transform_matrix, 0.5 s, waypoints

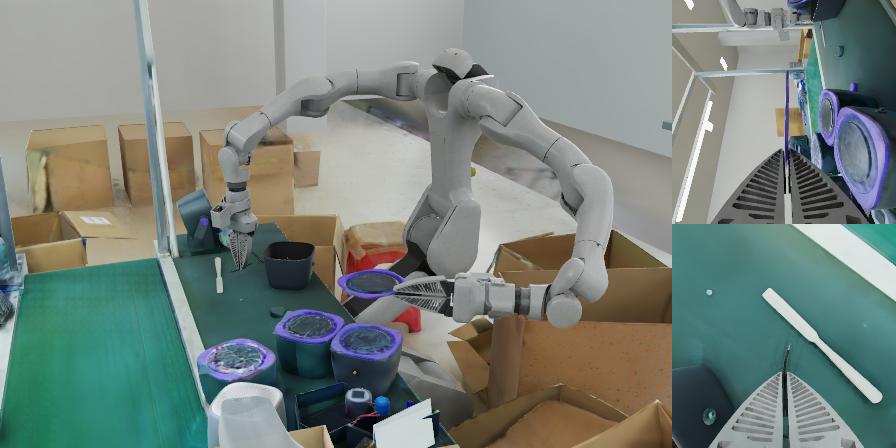R 583 -176 39, -1 0 -100, 58 -82 -1, 3. L 373 492 220, 87 -49 0, 0 0 -100, 4. Camera 944 1695 858, -31 -89 -34, -94 33 0
right matrix: 0.818 0.575 -0.007 0.583 0.575 -0.818 0.002 -0.176 -0.005 -0.006 -1.000 0.039; gripper: 0.003
left matrix: -0.492 0.001 0.870 0.373 -0.870 0.003 -0.492 0.492 -0.004 -1.000 -0.001 0.220; gripper: 0.004

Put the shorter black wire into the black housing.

right matrix: 0.821 0.571 -0.003 0.565 0.571 -0.821 0.007 -0.162 0.002 -0.007 -1.000 0.126; gripper: 0.001
left matrix: -0.492 0.001 0.870 0.373 -0.870 0.003 -0.492 0.492 -0.004 -1.000 0.000 0.220; gripper: 0.000
